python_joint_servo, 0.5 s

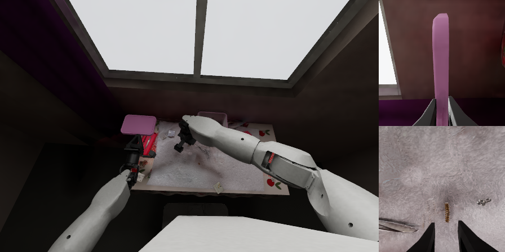R joints -40 -13 77 67 45 0 75, 493 58 35, -6 -4 -100, 57 82 -7, 22. L joints -21 37 -19 -92 -54 14 -31, 477 322 147, 100 -5 -1, -1 0 -100, 11. Torso joints -170. Base. Head 0 62. Camera 160 60 878, 47 0 -89, 1 -100 1
right.servo_j([-0.692, -0.234, 1.344, 1.166, 0.779, -0.002, 1.311])
right.gripper.move(0.022)
left.servo_j([-0.363, 0.644, -0.340, -1.606, -0.936, 0.250, -0.533])
left.gripper.move(0.011)
torso.move(-0.170)
base.move(0.000, 0.000, 0.000)
head.move(-0.001, 1.077)

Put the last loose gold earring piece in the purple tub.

right.servo_j([-0.688, -0.222, 1.348, 1.137, 0.784, 0.003, 1.293])
left.gripper.move(0.000)
head.move(0.000, 1.076)
